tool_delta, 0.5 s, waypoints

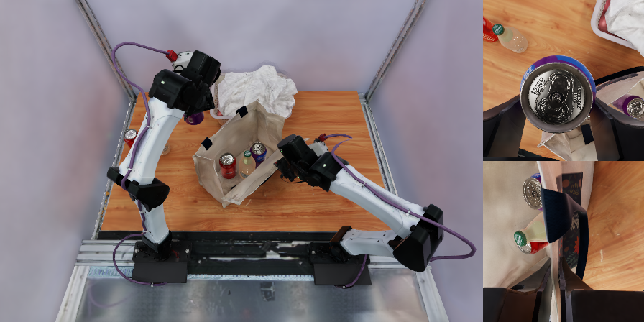R 111 765 430, -13 74 66, 56 60 -57, 5. L -160 603 541, -26 67 70, 95 3 32, 65. Camera 970, -1 87 50, 100 2 0

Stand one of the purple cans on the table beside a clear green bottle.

R500500500500500500495 L460450619508489487459
